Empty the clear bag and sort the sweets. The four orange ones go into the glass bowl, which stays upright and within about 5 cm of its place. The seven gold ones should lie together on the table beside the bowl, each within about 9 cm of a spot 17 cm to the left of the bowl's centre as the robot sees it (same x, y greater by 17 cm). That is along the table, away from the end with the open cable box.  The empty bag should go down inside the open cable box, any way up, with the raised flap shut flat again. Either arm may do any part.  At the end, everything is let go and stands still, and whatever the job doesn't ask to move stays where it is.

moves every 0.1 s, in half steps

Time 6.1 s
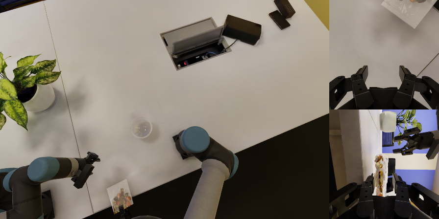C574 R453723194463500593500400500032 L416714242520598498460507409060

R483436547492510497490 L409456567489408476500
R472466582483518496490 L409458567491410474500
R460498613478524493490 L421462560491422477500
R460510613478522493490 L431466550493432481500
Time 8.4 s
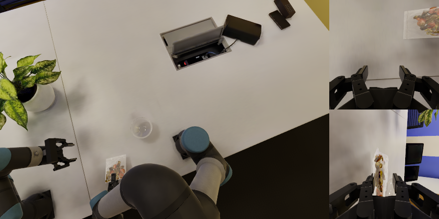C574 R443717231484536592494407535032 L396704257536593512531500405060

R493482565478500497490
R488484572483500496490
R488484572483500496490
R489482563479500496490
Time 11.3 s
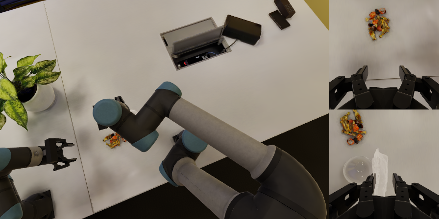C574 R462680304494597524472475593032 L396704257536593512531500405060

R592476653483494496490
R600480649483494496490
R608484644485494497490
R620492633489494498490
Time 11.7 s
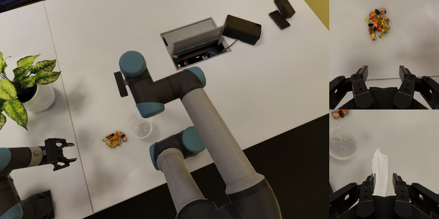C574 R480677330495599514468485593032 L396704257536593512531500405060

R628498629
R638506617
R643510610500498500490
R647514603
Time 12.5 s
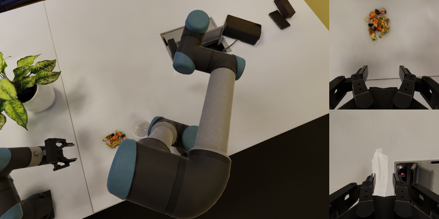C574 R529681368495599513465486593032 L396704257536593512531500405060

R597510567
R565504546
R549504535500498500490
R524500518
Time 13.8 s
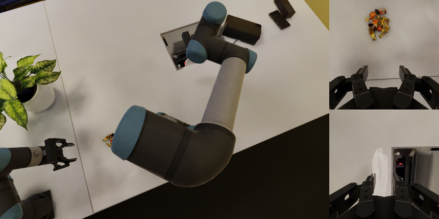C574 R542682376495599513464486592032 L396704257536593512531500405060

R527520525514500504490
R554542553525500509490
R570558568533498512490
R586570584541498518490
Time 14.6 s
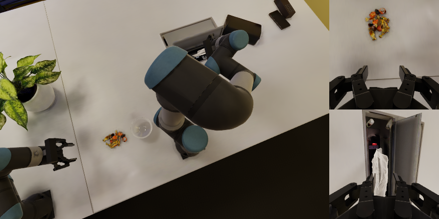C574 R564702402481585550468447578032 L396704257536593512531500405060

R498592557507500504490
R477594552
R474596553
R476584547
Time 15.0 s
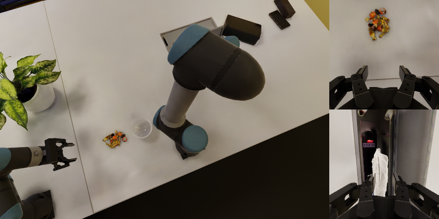C574 R562719411480583551469445577032 L396704257536593512531500405060

R479576542
R483558532
R486550529
R487538523
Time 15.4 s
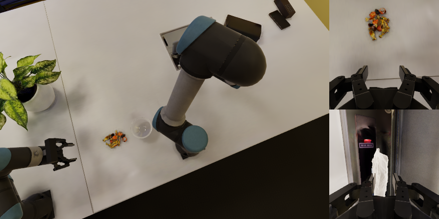C574 R560729417480583551469445578032 L396704257536593512531500405060

R488536521
R491522511
R495512504
hold
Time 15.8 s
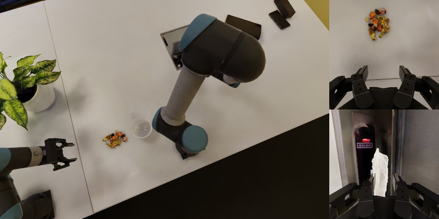C574 R559732419480584551469445578032 L396704257536593512531500405060

hold
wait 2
R498500499498498499514
R498500499498498499514
R498498499500500500514
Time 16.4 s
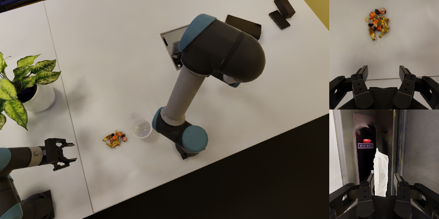C574 R558733419480584550468446578042 L396704257536593512531500405060

R500496500500500500508
R502482489
R508466481
R510438471498500499500
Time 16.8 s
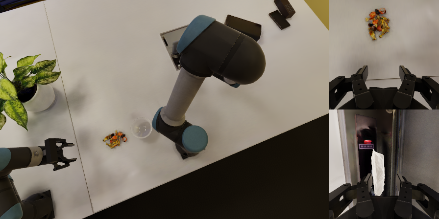C574 R559729417480584550468446578046 L396704257536593512531500405060

R512424467496500499500
R499398480472500488500
R489384495450500478500
R469382532437500472500
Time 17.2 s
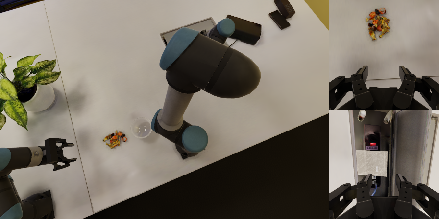C574 R558712415487594532464466587046 L396704257536593512531500405060

R460398553440500474500
R452432571456500480500
R456458569467500485500
R468482555479502491500
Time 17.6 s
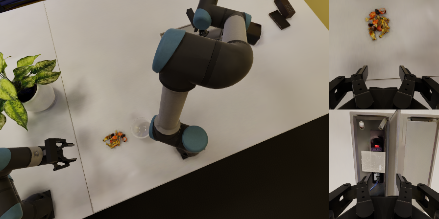C574 R551699426498600505462495592046 L396704257536593512531500405060

R477488542484502494500
R488496518492500497500
R494500508
hold
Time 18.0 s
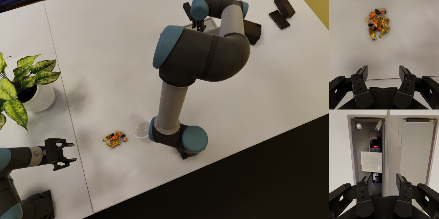C574 R548698430500600500462500593046 L396704257536593512531500405060

hold
hold
R498522506
R494542513
R494564513
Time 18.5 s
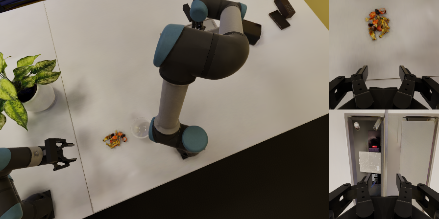C574 R548702431500600500462500593046 L396704257536593512531500405060

R496572507
R506568484
R512556467
R521536447
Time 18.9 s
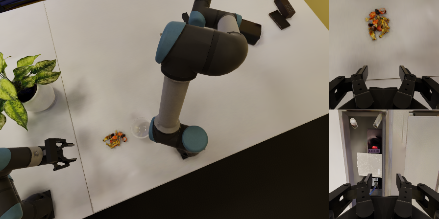C574 R549714428500600500462500593046 L396704257536593512531500405060

R526520440
R527522438
R525532445
R522546452
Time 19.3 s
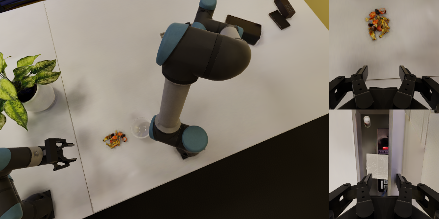C574 R553720418500600499462500592046 L396704257536593512531500405060

R521550458
R518548462
R518546462
R519520457 L513500506498500506500
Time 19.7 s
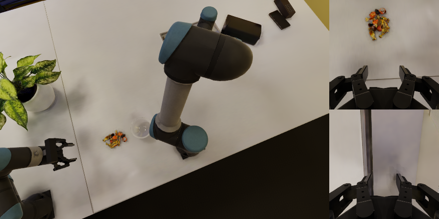C574 R556728411500600500462500592046 L396704257536593512531500405060

R519500453 L525502512497498512500
R513450451 L552504523492496523500
R509418451 L568506528488494528500
R506380448 L581504533488492533500
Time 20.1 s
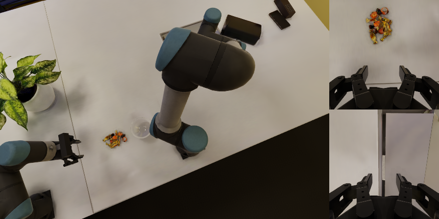C574 R557719403500600500462500592046 L405705262522597508534500406060

R507370442 L581506533488492533500
R507376447 L575506531490492529500
R504394455 L568506528489494527500
R504424469 L550504519492496519500
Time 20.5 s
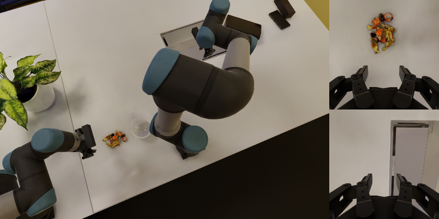C574 R558699394500600499462501592046 L417706267505600502539500408060

R503444478 L539504514493498514500
R505470489 L518504505497500508500
R505484496 L511502502
R504494501
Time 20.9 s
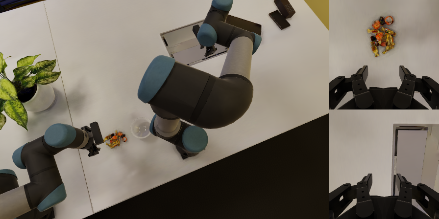C574 R558694392500600499462500592046 L421706269500600500539500408060

R504496501
R503496499
R503496499
hold
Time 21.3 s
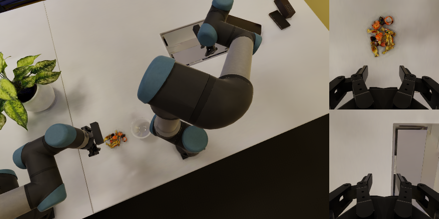C574 R558694392500600500462500593046 L421706269500600500539500408060

hold
hold
R517498489500506500500 L503516514500500500460
R534494477500510500500 L506532528500500500460
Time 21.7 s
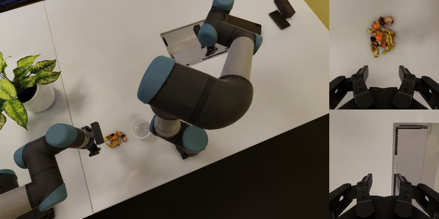C574 R560693391500600500464500593046 L421707270500600500539500408051

R573490452500520500500 L509564559500500500460
R596486436500526500500 L514584579500498500460
R618484420500534500500 L513596588500498500470
R622482418500536500500 L513592581501500498482
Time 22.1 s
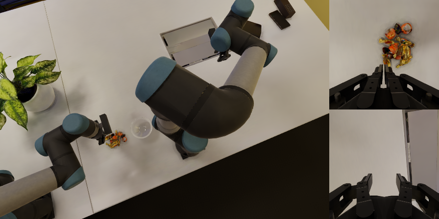C574 R577691380501600500480500598046 L423722282499600500540500408003

R627484414499536502500 L507578550501500498495
R626484416499536502500 L505566525
R623484416499534502500 L501544491
R621482420500534500500 L502532475
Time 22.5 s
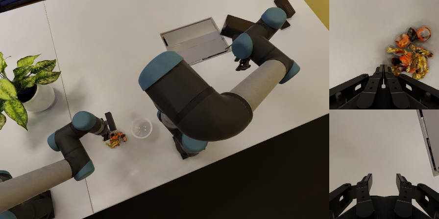C574 R600687365500600500502500600046 L424733286500600500540500408001

R607484430500530500500 L505516453
R593486440500526500500 L508506441
R565490457500518500500 L514500432
R547494469500512500500 L518498433
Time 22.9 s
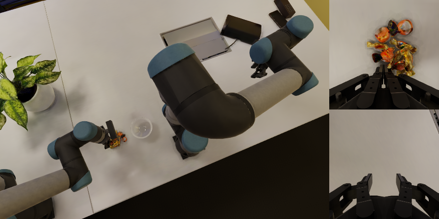C574 R615685355500600500517500599046 L426735275499600500540500408001

R522500486500506500500 L535498444
R500500500500500500500 L500500500
R500500500500500500500 L500500500500500500499
L502498504
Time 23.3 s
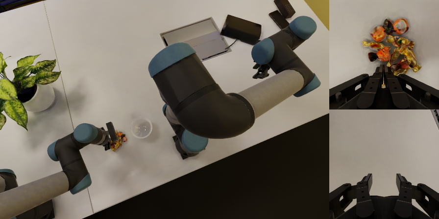C574 R617684354501600500518500598046 L426734275499600500540500408001

R505502496 L493500510
L496500507
L492500504
hold
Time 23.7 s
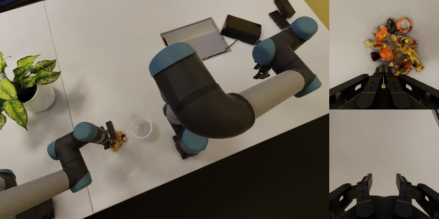C574 R617684354501600500519500598046 L425735276499600500540500408001

hold
hold
hold
L511498488
L519496475499500497499
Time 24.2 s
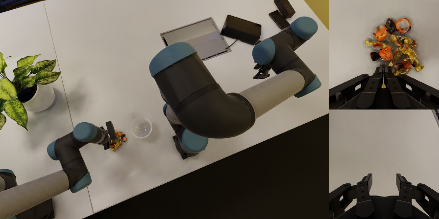C574 R617684354501600500519500598046 L426734275499600500540500408001

L532496463
L534498463
L543500471
L549500480
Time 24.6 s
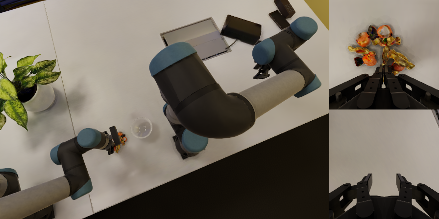C574 R617684354501600500519500598046 L432734269500600499540499408001

L550500500
L550500512
L538502530
L527502539
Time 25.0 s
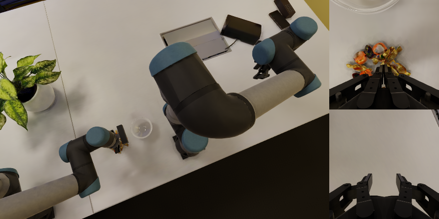C574 R617684354501600500519500598046 L440734272501600500540500408001

L505504547
L494504549
L477504545
L469504542
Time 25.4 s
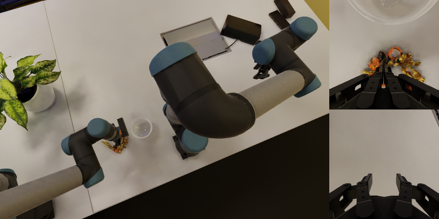C574 R617684354501600500519500598046 L439734280501600500540500408001

L458504530
L453504519
L451500501
L452496489
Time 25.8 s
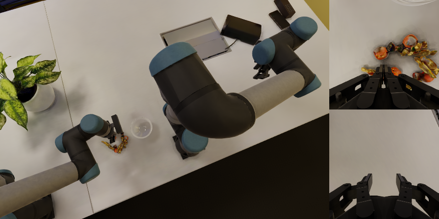C574 R617684354501600500519500598046 L431734283500600499540499408001

L467464485
L480432487
L481400468
L472390445
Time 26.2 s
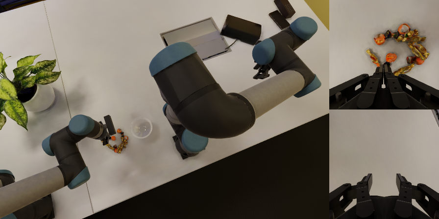C574 R617684354501600500519500598046 L426722279500600499540499408001

L469398438
L473412446
L481440461
L487456469
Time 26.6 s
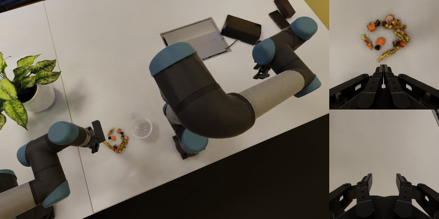C574 R617684354501600500519500598046 L422707270500600500540499408001

L493482486
L496492492
hold
hold
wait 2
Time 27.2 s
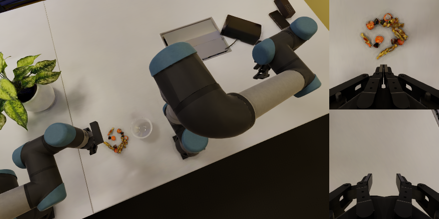C574 R617684354501600500519500598046 L421705269500600500540499408001

L508518506500508500529
L518534512500516500529
L535568526500534500529
L548590537500544500517
